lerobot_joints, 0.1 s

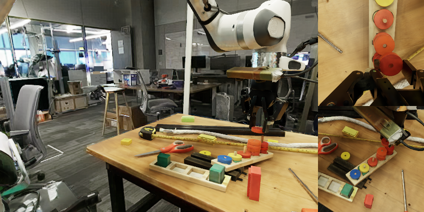R joints -2 33 -4 -94 3 123 3, 663 -63 97, -9 1 -100, 18 98 0, 35. Camera 63 -305 298, 63 74 -22, 76 -65 -3
{"j1.pos": -2.4, "j2.pos": 33.1, "j3.pos": -3.8, "j4.pos": -93.5, "j5.pos": 3.4, "j6.pos": 122.5, "j7.pos": 2.6, "grip.pos": 44}

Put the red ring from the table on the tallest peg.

{"j1.pos": -1.9, "j2.pos": 35.2, "j3.pos": -4.3, "j4.pos": -91.5, "j5.pos": 2.2, "j6.pos": 122.8, "j7.pos": 2.8, "grip.pos": 0}
